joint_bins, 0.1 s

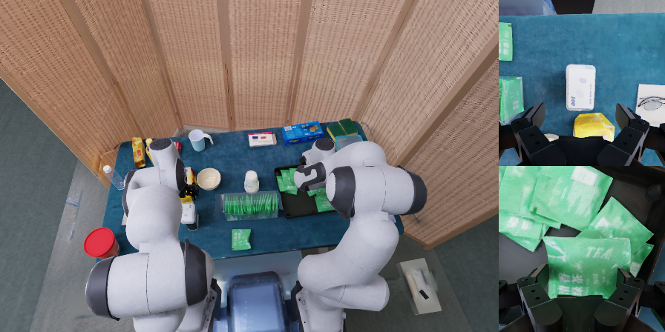R joints -17 13 14 -143 -15 156 -59, 477 -268 73, 2 -5 -100, 41 -91 6, 76. L joints 25 -27 -18 -159 -8 125 145, 326 301 212, -12 0 -99, -10 100 1, 85. Camera -152 1 1215, 54 3 -84, 2 -100 -2

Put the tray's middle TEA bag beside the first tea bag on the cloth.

128 128 128 128 128 128 128 107 128 128 128 128 128 128 128 255
